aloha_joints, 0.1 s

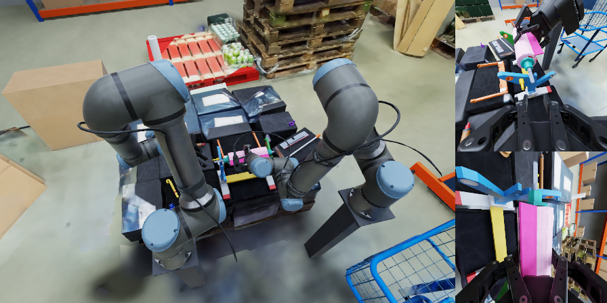R joints -9 -128 -130 -7 45 -10, 391 10 201, 72 -2 -70, 70 -1 72, 69. L joints -72 -116 -132 -48 55 130, 400 226 205, -18 -67 -72, -97 25 1, 40. Camera -264 245 1146, 59 -12 -79, -22 -98 -1
[-1.259, -2.032, -2.300, -0.832, 0.957, 2.263, 0.45, -0.160, -2.232, -2.264, -0.116, 0.793, -0.178, 0.79]

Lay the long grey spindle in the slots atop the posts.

[-1.259, -2.032, -2.300, -0.832, 0.957, 2.263, 0.45, -0.158, -2.244, -2.261, -0.106, 0.795, -0.178, 0.79]
